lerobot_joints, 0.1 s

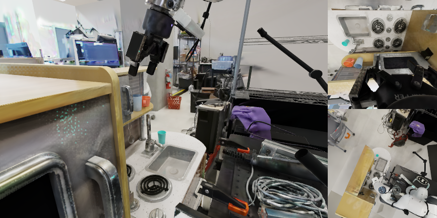R joints 12 -3 -4 -139 2 157 3, 567 81 486, 35 8 -93, -6 100 6, 88. Camera 283 470 537, 46 -84 -30, -88 -48 0
{"j1.pos": 11.8, "j2.pos": -3.3, "j3.pos": -4.1, "j4.pos": -138.7, "j5.pos": 2.2, "j6.pos": 157.1, "j7.pos": 2.9, "grip.pos": 100}

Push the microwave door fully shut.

{"done": true}
